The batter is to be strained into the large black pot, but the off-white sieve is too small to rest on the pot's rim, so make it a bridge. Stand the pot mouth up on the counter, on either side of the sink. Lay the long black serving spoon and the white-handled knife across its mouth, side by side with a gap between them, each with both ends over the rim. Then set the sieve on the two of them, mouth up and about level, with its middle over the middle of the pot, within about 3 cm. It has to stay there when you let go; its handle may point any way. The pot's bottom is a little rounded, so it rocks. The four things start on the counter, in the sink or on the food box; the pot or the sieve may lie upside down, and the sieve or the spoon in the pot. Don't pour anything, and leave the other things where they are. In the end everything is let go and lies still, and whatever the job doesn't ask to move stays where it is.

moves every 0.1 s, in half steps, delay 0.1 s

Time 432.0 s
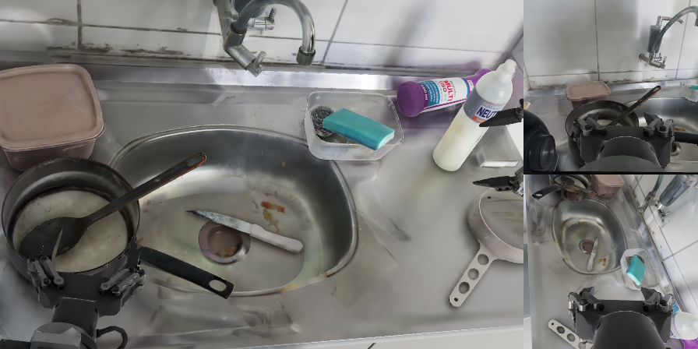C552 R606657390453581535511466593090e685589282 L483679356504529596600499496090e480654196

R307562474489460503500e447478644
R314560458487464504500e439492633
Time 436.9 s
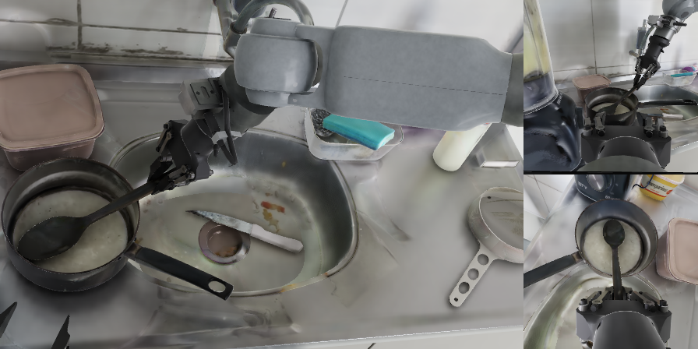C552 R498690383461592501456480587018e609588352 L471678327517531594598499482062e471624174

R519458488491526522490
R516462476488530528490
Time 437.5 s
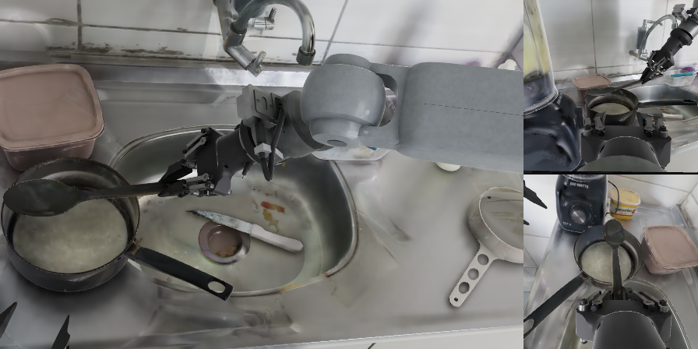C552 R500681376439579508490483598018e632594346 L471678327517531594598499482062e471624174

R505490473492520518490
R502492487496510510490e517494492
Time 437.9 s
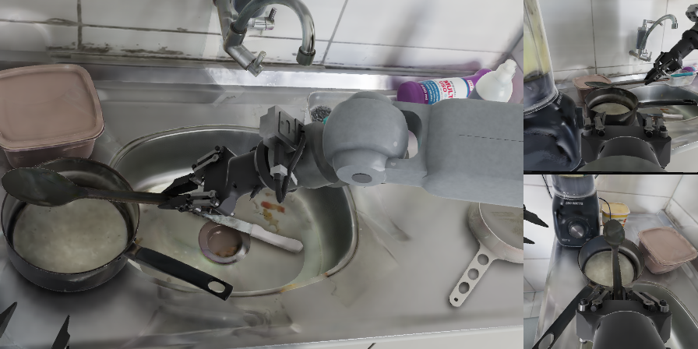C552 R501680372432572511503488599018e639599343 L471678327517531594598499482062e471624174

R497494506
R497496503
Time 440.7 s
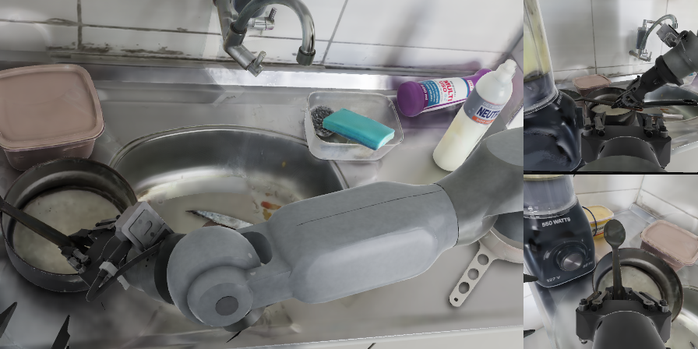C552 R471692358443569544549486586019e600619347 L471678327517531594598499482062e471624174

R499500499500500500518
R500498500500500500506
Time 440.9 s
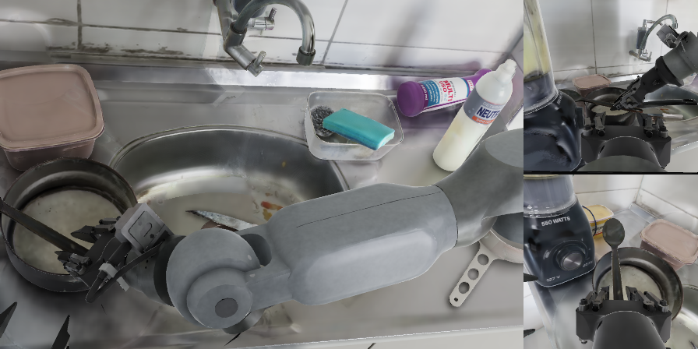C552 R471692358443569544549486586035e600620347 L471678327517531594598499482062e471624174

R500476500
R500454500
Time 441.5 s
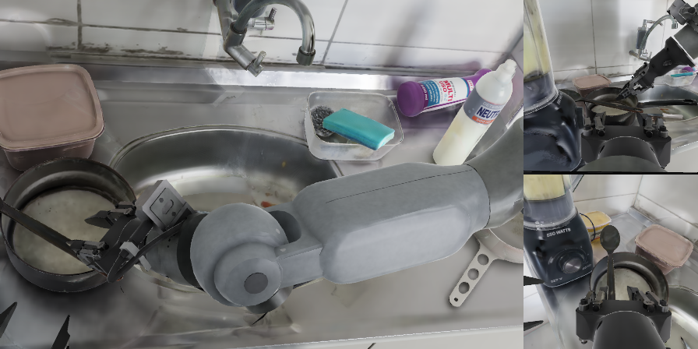C552 R478682359442570541547488587038e608611349 L471678327517531594598499482062e471624174

R641522564497498491500
R640530563495496491500
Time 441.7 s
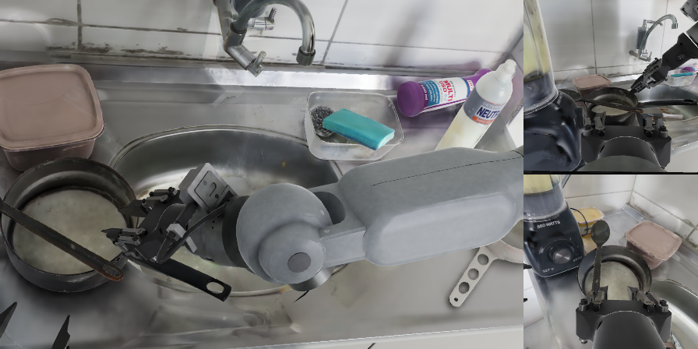C552 R489683363442572539545488588038e620605349 L471678327517531594598499482062e471624174

R634540569493496490500e601436473
R630550570492496488500e580434474
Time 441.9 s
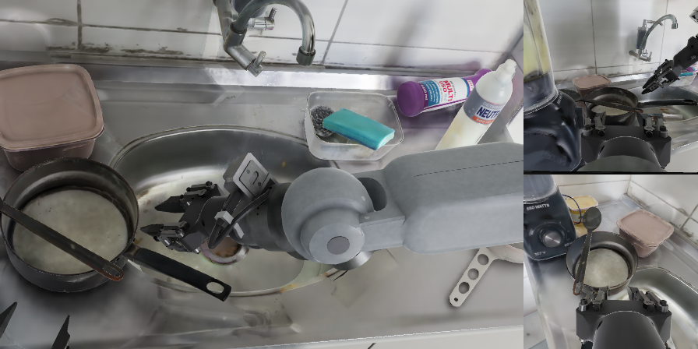C552 R501686368443574535542490590038e631601346 L471678327517531594598499482062e471624174

R623558574490496487500
R620566574489494486500
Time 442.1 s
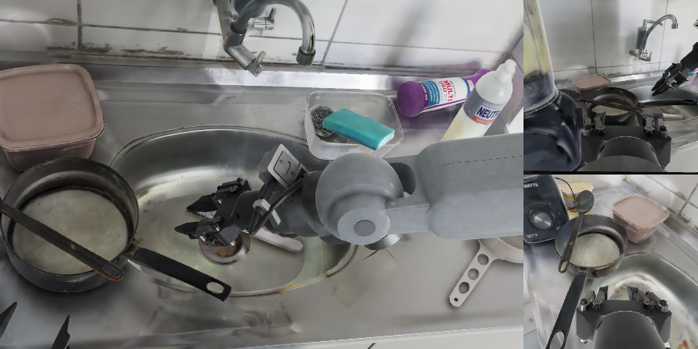C552 R513692373445578530538492592038e638595344 L471678327517531594598499482062e471624174

R614574571489492486500
R611576571489494486500e506474497
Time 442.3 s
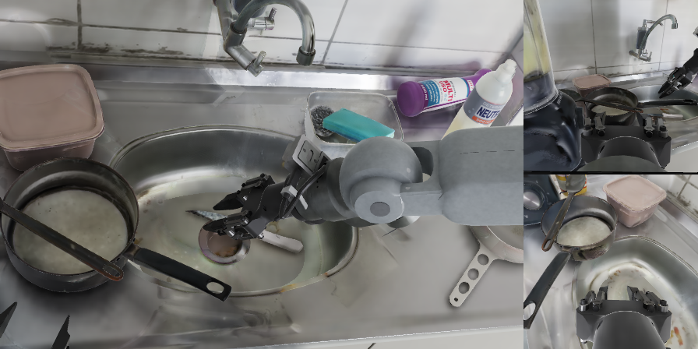C552 R523699379447582524534495594038e642592342 L471678327517531594598499482062e471624174

R599578566489496488500e490484507
R588580563492494488500
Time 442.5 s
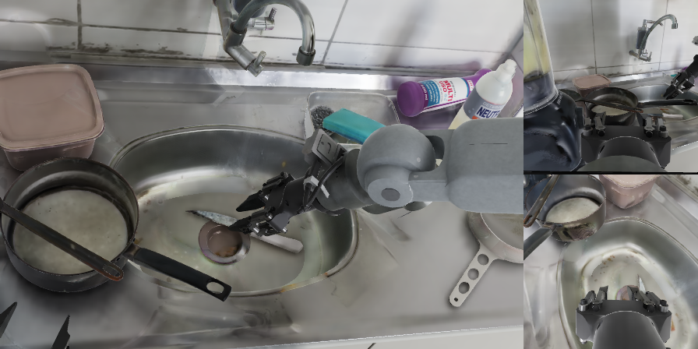C552 R533707384450585519532498595038e643591342 L471678327517531594598499482062e471624174

R567582553495496491500
R554584545497498494500
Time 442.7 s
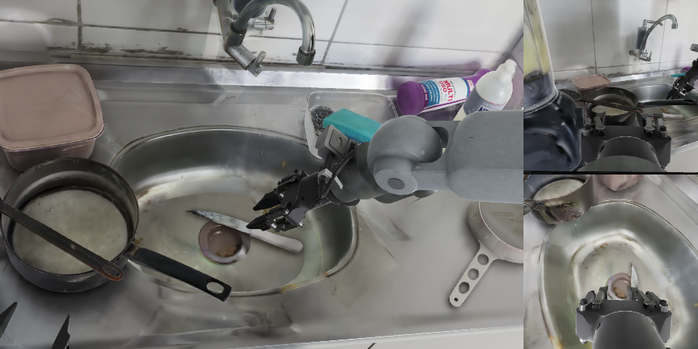C552 R541714390452587515530499596038e641591343 L471678327517531594598499482062e471624174

R542586535
R539586532
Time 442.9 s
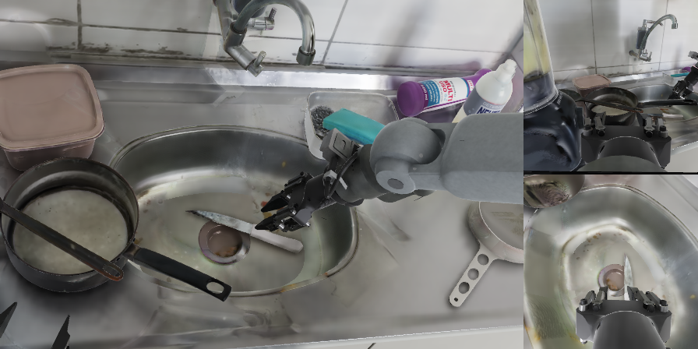C552 R546722395453587514529500596038e639595343 L471678327517531594598499482062e471624174

R531574523
R524560519
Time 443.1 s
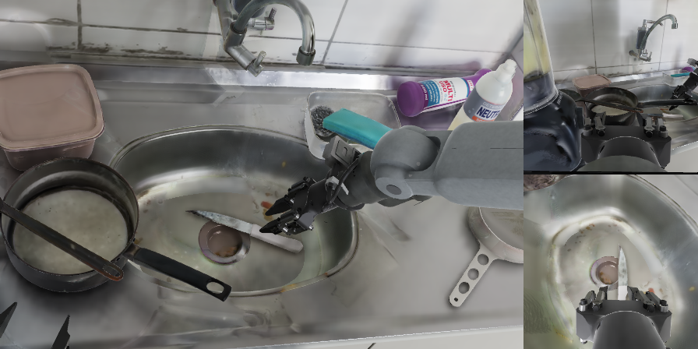C552 R549729398453587514529500596038e636599344 L471678327517531594598499482062e471624174

R512534510
R504514502
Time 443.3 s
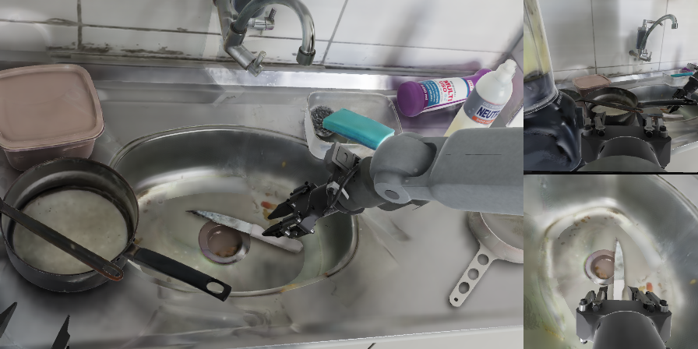C552 R551734400454588514529500596038e635602344 L471678327517531594598499482062e471624174

hold
hold
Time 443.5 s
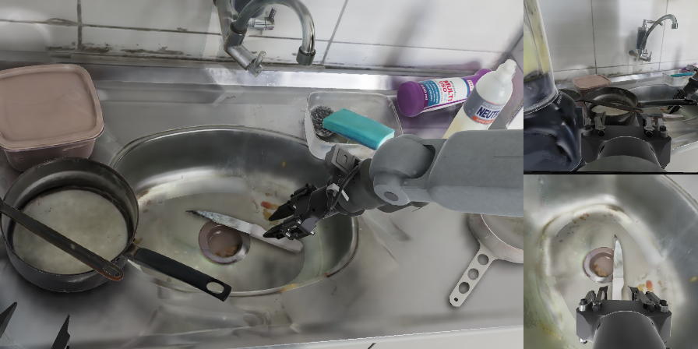C552 R552735400454588514529500596038e634603344 L471678327517531594598499482062e471624174

hold
R503512500
R506526500500504500500
R507534499
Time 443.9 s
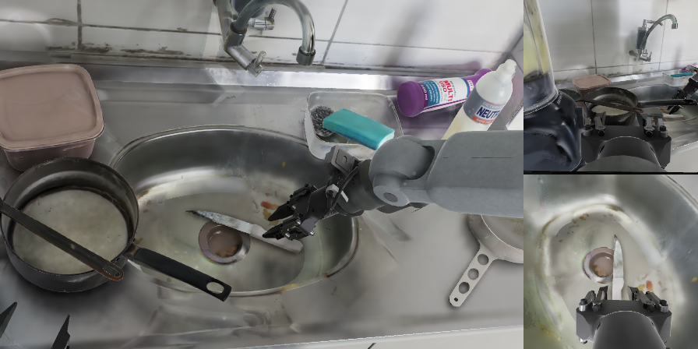C552 R552737400454588514529500596038e634603344 L471678327517531594598499482062e471624174

R501534499
R497524500
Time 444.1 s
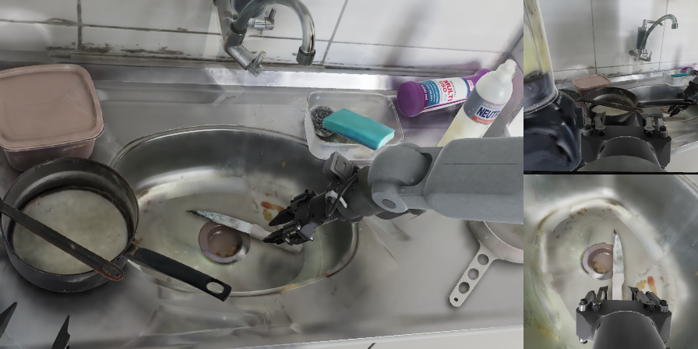C552 R553740400454588515530500595038e633605344 L471678327517531594598499482062e471624174

R499516499
R497506500500500500462
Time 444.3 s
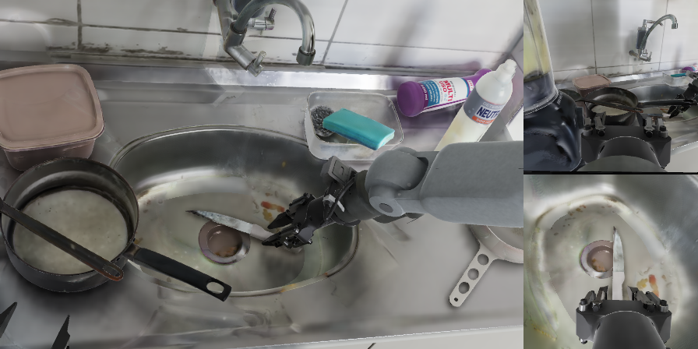C552 R553742399454588515530500595038e632607344 L471678327517531594598499482062e471624174

R499500501500500500462
R499498501500500500474
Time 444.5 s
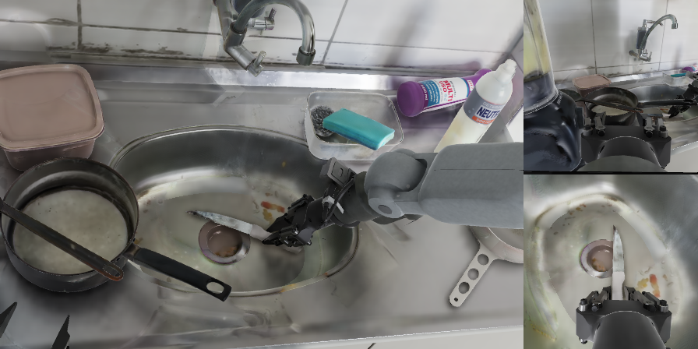C552 R552743399454588515530500595025e632607344 L471678327517531594598499482062e471624174

R499500501500500500478
R499500501500500500478
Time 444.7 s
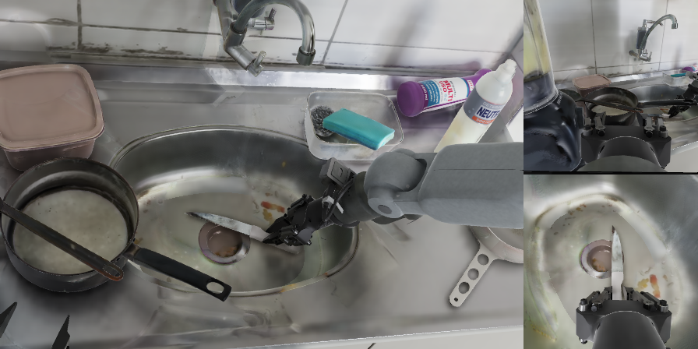C552 R552743399454588515530500595023e632607344 L471678327517531594598499482062e471624174

R499498501500500500478
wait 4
R499478496
R496458490
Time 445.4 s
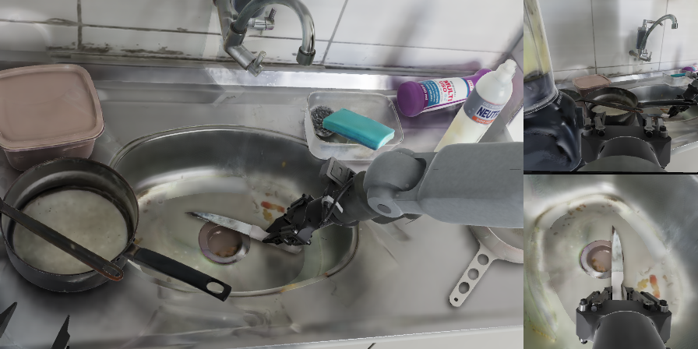C552 R552742399455588514530500595023e632607344 L471678327517531594598499482062e471624174

R490424487
R489402483
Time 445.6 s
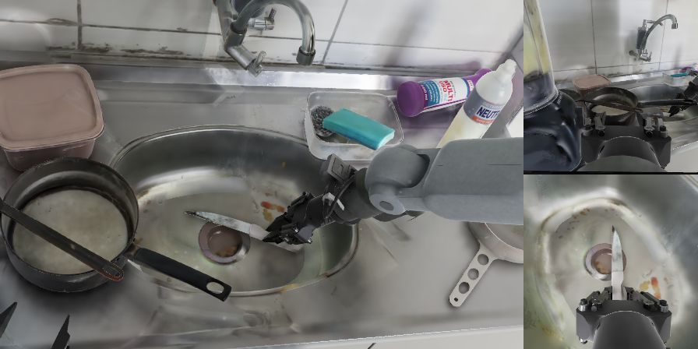C552 R552738397455588514530500595023e634603344 L471678327517531594598499482062e471624174

R475384485504502507490
R469380488507504510490
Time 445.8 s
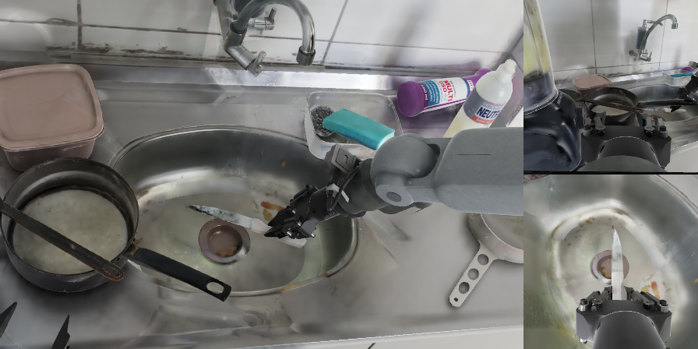C552 R550728395454588514530500595023e638598343 L471678327517531594598499482062e471624174

R456380492511506514490
R444378496514508520490
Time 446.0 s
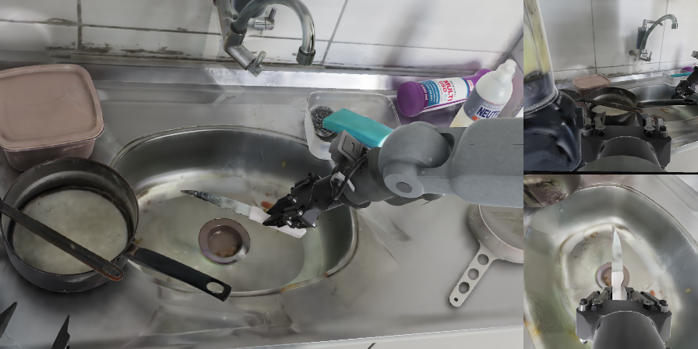C552 R546717394452586518532499595023e643593341 L471678327517531594598499482062e471624174

R428388488511508517490
R418400484508508514490
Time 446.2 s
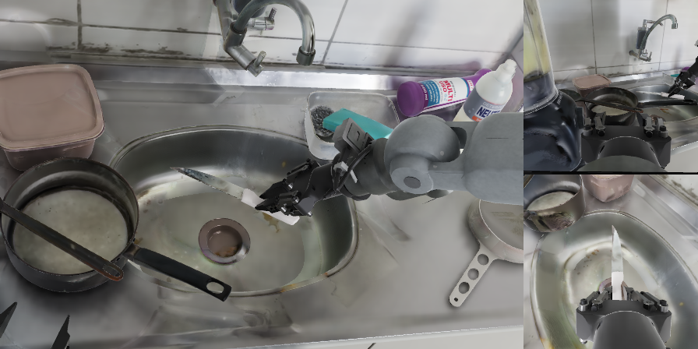C552 R540705394447582523535497594023e646590339 L471678327517531594598499482062e471624174

R396418475504506507490
R386434467500506500490
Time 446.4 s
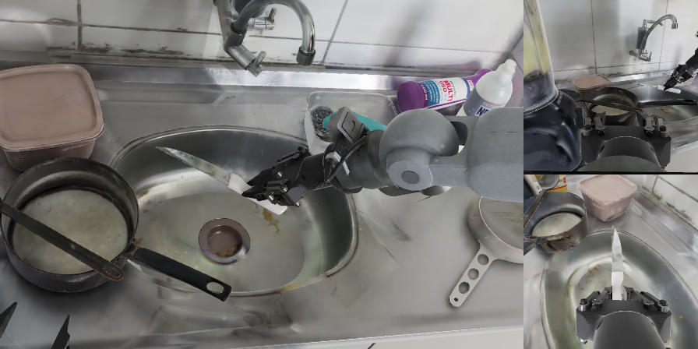C552 R532696393445579527539496592023e646588340 L471678327517531594598499482062e471624174

R369448458496504496490
R365458454493502493490
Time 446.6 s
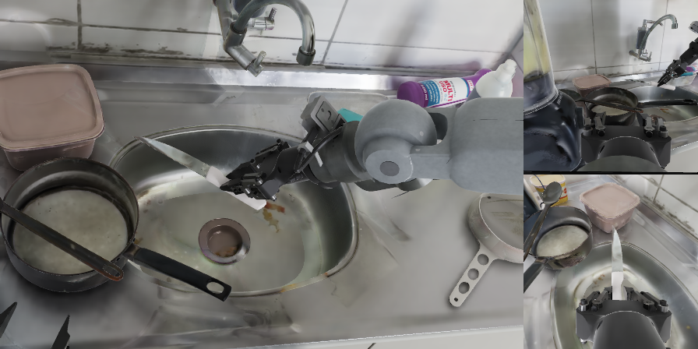C552 R522691390447580528542496591023e640587343 L471678327517531594598499482062e471624174

R363468454490502490490e364466549
R364472455492504488490e349454541
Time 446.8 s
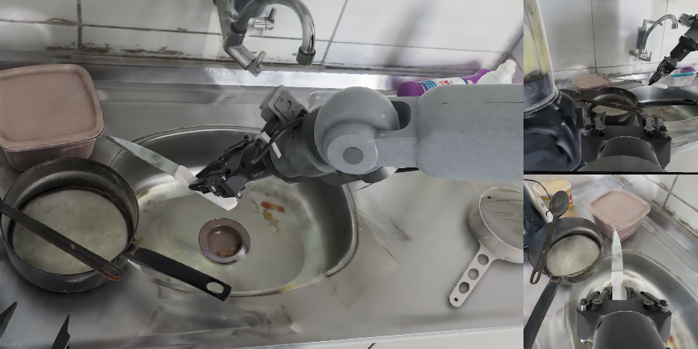C552 R510687385450583526544499590023e629586348 L471678327517531594598499482062e471624174

R376480463495502486490
R384492462495500489490
